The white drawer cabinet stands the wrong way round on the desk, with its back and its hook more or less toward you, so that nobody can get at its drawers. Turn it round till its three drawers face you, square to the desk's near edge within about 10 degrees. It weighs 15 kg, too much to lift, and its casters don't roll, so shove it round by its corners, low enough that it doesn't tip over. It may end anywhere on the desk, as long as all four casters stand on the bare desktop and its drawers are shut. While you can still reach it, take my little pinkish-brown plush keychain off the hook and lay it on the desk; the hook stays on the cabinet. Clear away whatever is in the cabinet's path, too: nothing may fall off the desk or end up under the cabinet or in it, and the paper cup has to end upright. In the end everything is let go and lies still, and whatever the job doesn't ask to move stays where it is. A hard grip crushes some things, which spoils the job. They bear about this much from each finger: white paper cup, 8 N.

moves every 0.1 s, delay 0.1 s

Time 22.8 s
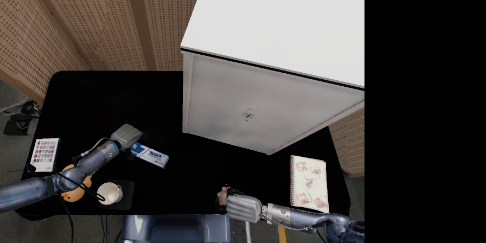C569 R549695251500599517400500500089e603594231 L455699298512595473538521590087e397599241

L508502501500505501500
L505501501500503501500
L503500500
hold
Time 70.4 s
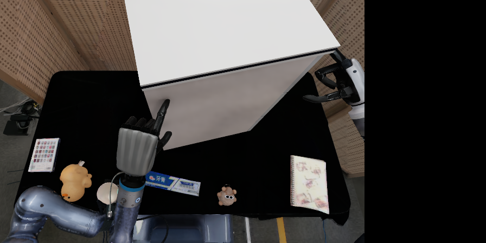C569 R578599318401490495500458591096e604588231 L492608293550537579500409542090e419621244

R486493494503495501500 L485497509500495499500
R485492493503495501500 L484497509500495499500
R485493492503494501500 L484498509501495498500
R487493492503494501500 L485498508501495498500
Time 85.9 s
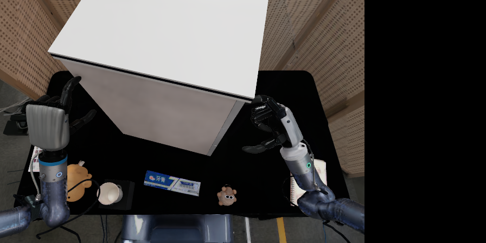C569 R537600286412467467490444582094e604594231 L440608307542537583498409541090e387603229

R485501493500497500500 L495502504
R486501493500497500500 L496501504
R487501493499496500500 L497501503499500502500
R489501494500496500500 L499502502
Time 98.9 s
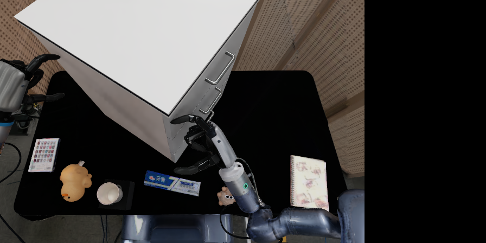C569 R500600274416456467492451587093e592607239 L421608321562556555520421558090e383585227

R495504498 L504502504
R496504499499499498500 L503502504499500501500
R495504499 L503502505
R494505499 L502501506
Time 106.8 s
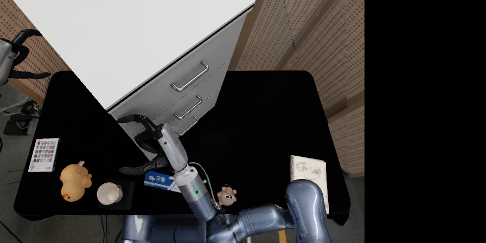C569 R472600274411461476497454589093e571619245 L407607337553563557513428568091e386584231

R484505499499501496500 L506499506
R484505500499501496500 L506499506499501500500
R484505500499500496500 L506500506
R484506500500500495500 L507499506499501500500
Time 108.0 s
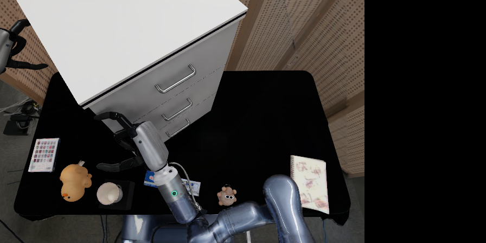C569 R459600276406471483499451587093e559620248 L403607344551565556509431572091e389585234

R486507504500501495500 L508500506499500500500
R487508504500501495500 L509499506
R487507504499501496500e487493506 L509499506499501500500
R490507503499500497500e489491506 L509499504
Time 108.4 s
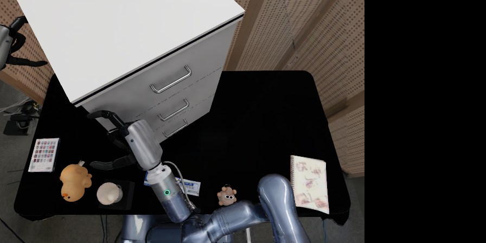C569 R456600277404475485499450586093e556619248 L402607347549566557507432573091e389584235

R491508503499500497500 L510499503499501500500
R491508504500501496500 L510499504
R491508504500501496500 L510499504
R491507504499501496500 L510500504499501500500
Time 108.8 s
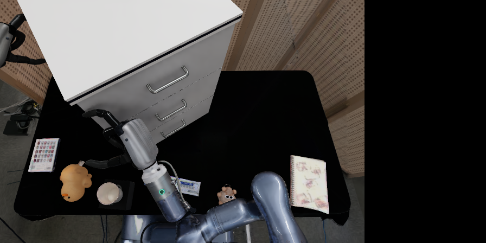C569 R453601278404477486500449586093e552617249 L402606348548567557506433574091e390584235

R491507504499501496500e490492504 L510500504
R494507504e492492504 L510499503
R498506504 L510500502
R500500500500500500500 L500500500500500500500
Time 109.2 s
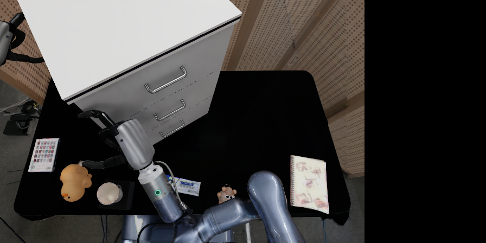C569 R451601277403479486499449586093e551617250 L401606349548567556505434575091e390584236

R500500500
L503500495
R500502501 L503501495
L502500497e499498499
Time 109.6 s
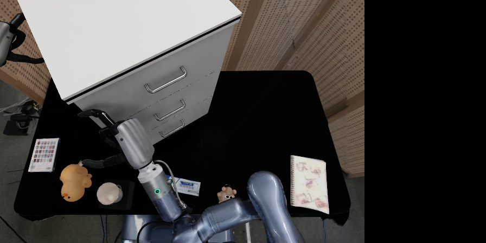C569 R451601278403478486499449586093e550617250 L402606349548567556505434575091e390583235

hold
hold
hold
hold
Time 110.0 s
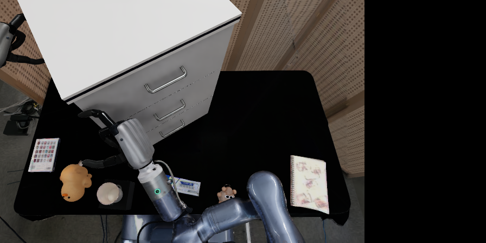C569 R451602278403479486499449586093e551617250 L402606348548567556505434575091e389583235

R505500493 L494501495
R510500486 L487501490
R524499492501501501500 L489507476503501501500
R536499501503501503500 L497511465505503501500
R549500513505502504500 L510513455507504500500
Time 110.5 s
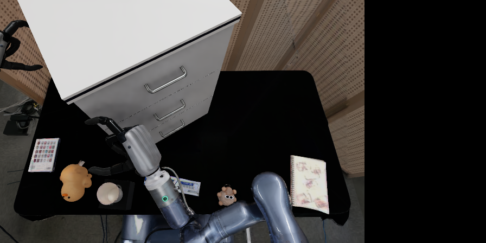C569 R457602274404477486499448586093e555617249 L400608341549566557507432573091e387583231

R554502517506502504500 L517512450509504500500
R557503520505503502500 L523510448509504499500
R556504520505502501500 L524508449509503499500
R554504524504501501500 L526505449509502499500
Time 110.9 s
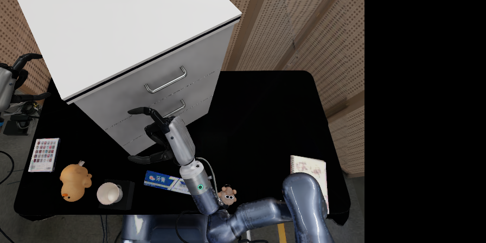C569 R481602282405471485504443582093e573613247 L409613319551559563512422562091e381585222

R552505528504502499500 L527505449508501499500
R550504530503502498500 L529505449507501498500
R550503530503502497500 L530504450507501498500
R550502531502502497500 L530502450507500497500
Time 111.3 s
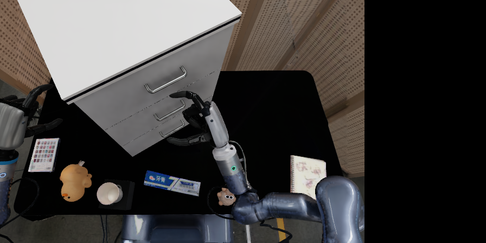C569 R499604293405471485506441580093e584607245 L420615302551552569513416553091e378589217

R550502531502502496500 L531501450507499497500
R549501531501502496500 L533499452506499497500
R549499531500502496500 L536497453505499496500
R548498532500502495500 L541493462504496496500
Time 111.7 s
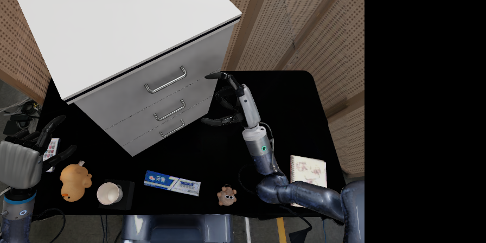C569 R519604306405473486505440580093e591600242 L433614282550543575511411544091e377598212

R548497533499503495500 L545491470503495496500
R541495538498503494500 L549490492500494496500
R535494542497503494500 L549491511498491496500
R513491547497501493500 L544492523495492496500
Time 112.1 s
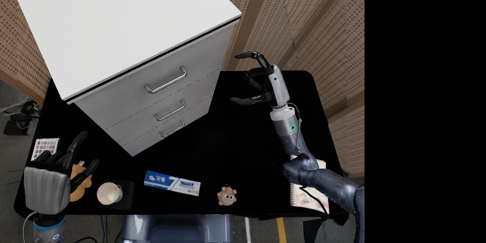C569 R537603320403478489504443582093e592597242 L450611275541539582504409542091e382614211

R496490550496500492500 L538493527493493497500
R479490544496498493500 L521496517496497498500
R474491537497498493500 L509499504
R477496517499498495500 L498500504
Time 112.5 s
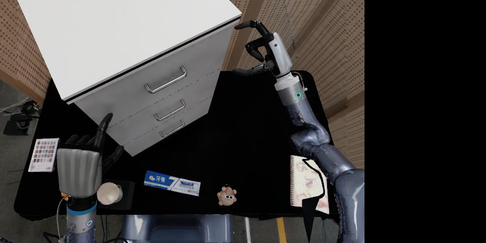C569 R535598339402486490498448585093e585595248 L462609283537543583497412547091e393626217

R485499501 L495500508
R491500495 L495500508
R495496496 L496500507
R496497497 L497500505
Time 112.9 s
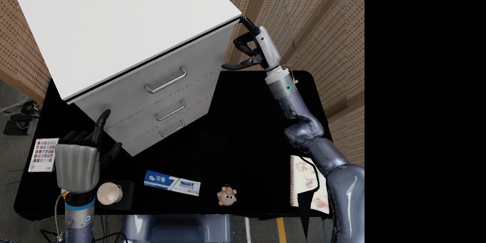C569 R529599340401490489496449586093e582593250 L460609286537543583497412547091e392625218

R495497496 L498501504
R494497496 L498501504
R493497495 L497500504500499501500
R492498495 L497500503
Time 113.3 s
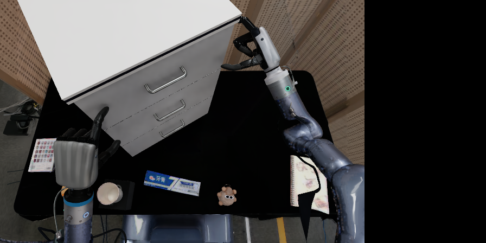C569 R529599340401490490497449586093e583592250 L459609287536543583497412547091e391624218

R490498494 L498501502500499500500
R489498494501497500500 L498501502
R488498493501496500500 L497501503499499500500
R488498493501496500500 L497501502
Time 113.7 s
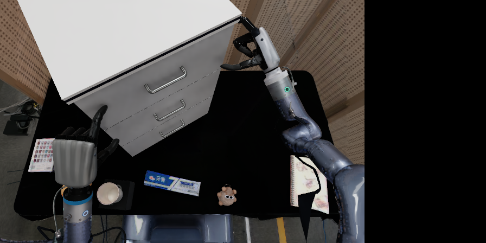C569 R529598340401489491498449586093e583592250 L458609288536543583497412547091e391623218

R488498493501496500500 L498501502
R488498493501496499500 L498501502
R488498493502496499500 L497501502
R488498493502496499500 L497501502
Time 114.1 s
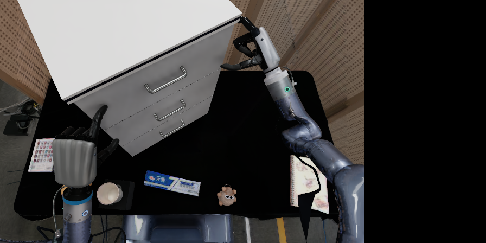C569 R529598340401489491498449586093e583592250 L458609288536543583497412547091e391623218

R488498493501496500500 L498501502
R488498493501497500500 L498501502
R488498493501497499500 L497501502
R488498493501496499500 L497501502
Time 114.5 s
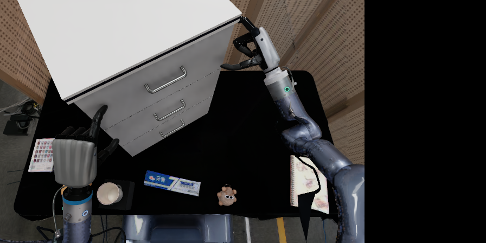C569 R529598340401489491498449586093e583592250 L458609288536543583497412547091e391623218

R488498493502496499500 L498501502
R488498493502496499500 L498501502
R488498493501496500500 L497501502
R488498493501496500500 L497501502
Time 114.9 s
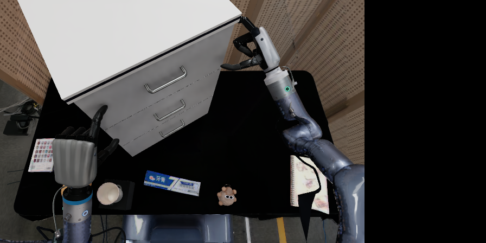C569 R529598340401489491498449586093e583592250 L458609288536543583497412547091e391623218

R488498493502497499500 L498501502
R488496493502497499500 L494500502500498499500
R488494494501496500500 L491498501501497499500
R488493494501496500500 L489497501501497499500
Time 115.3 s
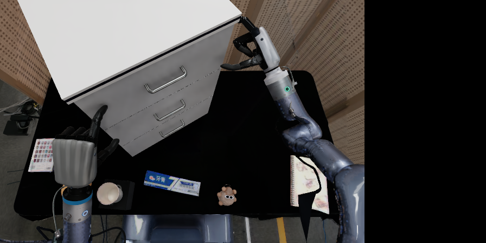C569 R529598340401489491498450586093e583591250 L458609288536543583497412547091e391623218

R488492494502496500500 L487496501501496499500
R488492493503496500500 L487496501501496499500
R487493492503496500500 L486496501501495498500
R487494490503496500500 L485497501501495498500
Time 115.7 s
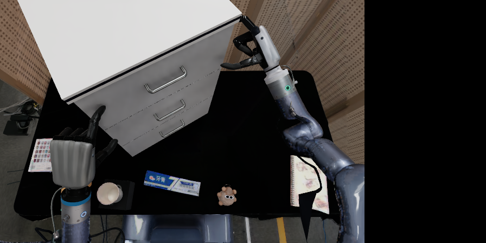C569 R529598341401489491497450586093e583591250 L458608287535543583497412547091e390623217

R487494489503495500500 L485497501501495498500
R487494486503494500500 L484498501501495498500
R486494485503493499500 L483498501501495498500
R486495483503493499500 L483499501501495498500
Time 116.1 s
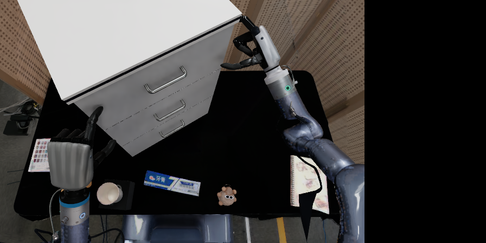C569 R529598340401489490497450587094e583591250 L456608286535542584495411546091e390624216

R485495482504493499500 L482499501501494498500
R485495482504493500500 L482499501500494498500
R485495482504493500500 L482499502500494498500
R484495482504492500500 L482500502500494498500
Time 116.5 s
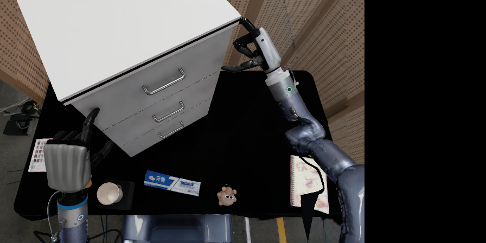C569 R529598338401490488495449586094e584591249 L455608286534541584495411546091e389624215

R484495481504492500500 L481500502501494498500
R483496480504492499500 L480500502501494498500
R483496479504492499500 L480500502500494498500
R483495479504492499500 L480500502500493498500
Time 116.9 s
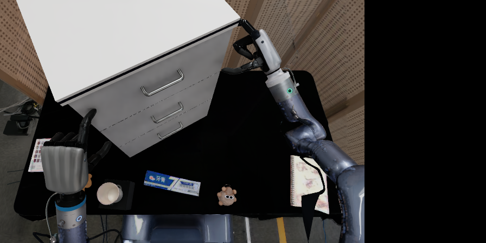C569 R529598337401490486493449586095e584591249 L453608285533540585494411545091e389624214

R482495479504492500500 L481500502500493497500
R482496479504491500500 L481500502500494497500
R482496479504491500500 L481500502500494498500
R482496479504491499500 L481501502500494498500
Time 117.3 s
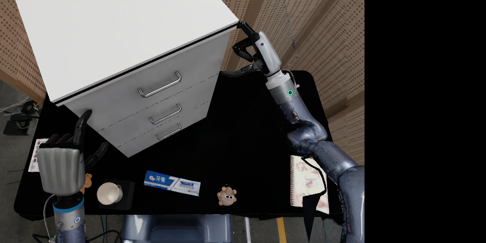C569 R528598335402490484491448585096e585591249 L452608285532540586491411545091e389624213

R482496478503491499500 L481501502500494498500
R481496478504491499500 L481501501500494498500
R481496478504491499500 L482501501500494499500
R481496478504491500500 L482501502500494499500
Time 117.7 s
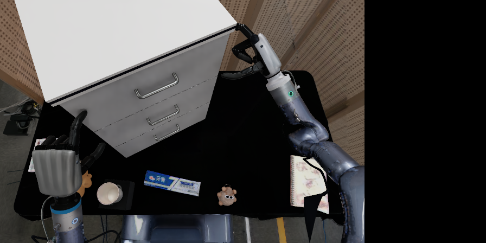C569 R528598333402491481489448585096e585591249 L449608284531539587490411544091e389624212

R481496478503491500500 L483501502500494498500
R481497477503491500500 L483501502500494498500
R481497477504491499500 L483501501500495498500
R481497477504490499500 L484501501500495498500
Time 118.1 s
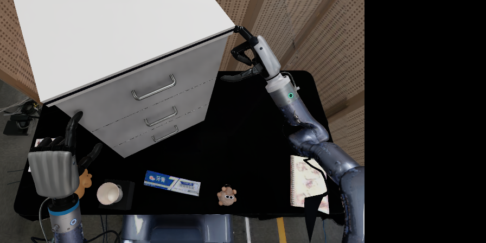C569 R527598331403491479487447584096e585591248 L447608284529539588488411543091e388625211

R481497477504490499500 L484501501500495499500
R480497477504491500500 L484501502500495499500
R480497477503491500500 L484501502500495499500
R480497476503490500500 L485501501500495499500
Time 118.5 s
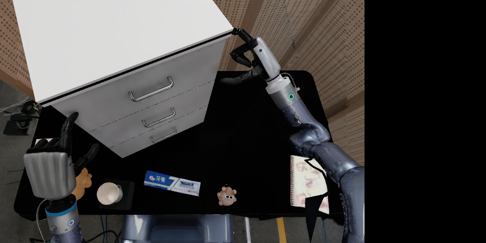C569 R527599329403491477485447583096e585591248 L445608283528538588487411543091e388625210

R480497477503490499500 L486501501500495499500
R480497478504491499500 L487501501500496499500
R480497478504491499500 L487501501500496499500
R481497479503491500500 L489501502500496499500
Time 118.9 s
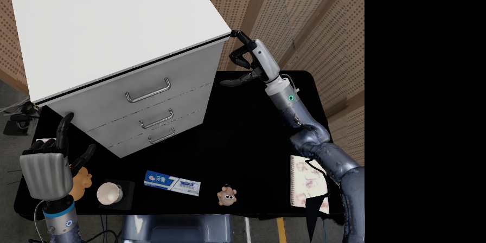C569 R526599327404492475483446583096e585591248 L443608283526538589485411542091e388625209

R481497480503491500500 L491501502499497499500
R481497481503492500500 L492501502499497499500
R482497482503492499500 L493501502
R482497482503492500500 L493501502
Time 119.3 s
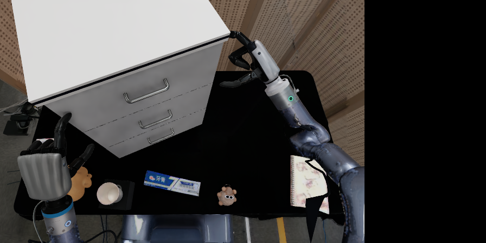C569 R526599327404492474482446582096e585591248 L442608283525538589484411542091e387625209

R482497482503492500500 L493501502
R482497482503493500500 L493501502
R482497482503493500500 L493501502
R482497482502492500500 L493501502
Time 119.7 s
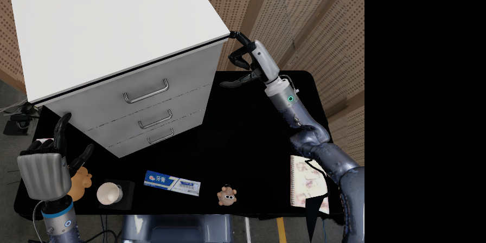C569 R526599326404492474482446582096e585591248 L442608283525538589484411542091e387625209

R482497483502492500500 L494501502
R482497483503492499500 L494501502
R482497483503492499500 L493501502
R482497483503493499500 L493501502
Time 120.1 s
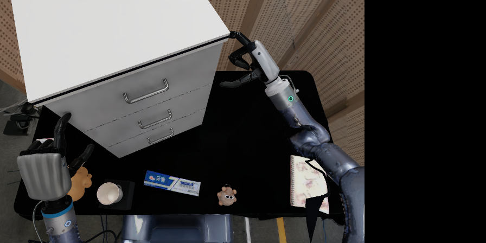C569 R526599326404492473482446582096e585591248 L442608283525538589484411542091e387625209

R500500500500500500500 L500500500500500500500
hold
R500500503
R499499503
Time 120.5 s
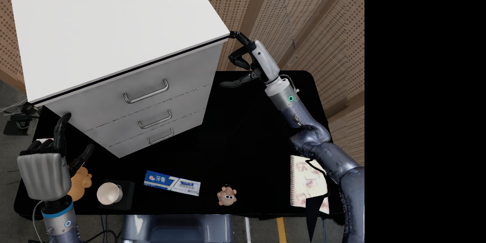C569 R526599327404492473481446582096e585591248 L442608283525538589484411542091e387625209

R499499501e498500501
hold
hold
R498499500
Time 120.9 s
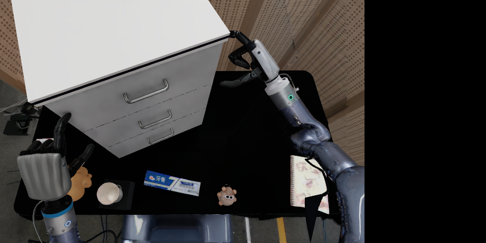C569 R526599327404492473481446582096e585592249 L442608283525538589484411542091e387625209

R498499500
hold
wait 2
R499499499
R499498499
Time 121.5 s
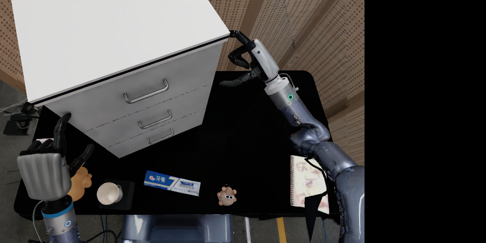C569 R526599327404492472481446582096e584592249 L442608283525538589484411542091e387624209

R496498497501499500500 L496500501500499500500
R494497496 L493500502500498500500
R492497495501497500500 L491500502500497499500
R491497493501496500500 L489500503500496499500
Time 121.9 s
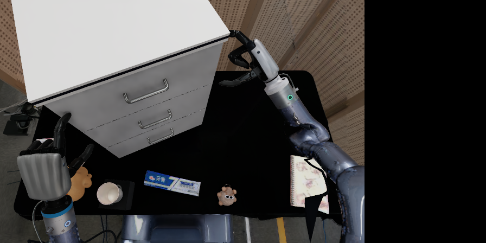C569 R526598327404492473481446582096e585591249 L442608283525538589485411542091e387624209

R490497492502496500500 L487500503500495499500
R489497491502496500500 L486500503500495498500
R490497490502496500500 L486500502500496498500
R490498489502495501500 L487500501500496499500
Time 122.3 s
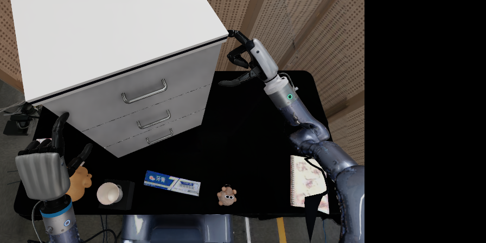C569 R525598327404493472481445581096e584592249 L441608283524538589484411542091e387624209

R489498488502495501500 L485500501500495499500
R489498487502495500500 L484500501500495499500
R488498485502494500500 L483500501500495498500
R488498484502494500500 L483500501500495498500
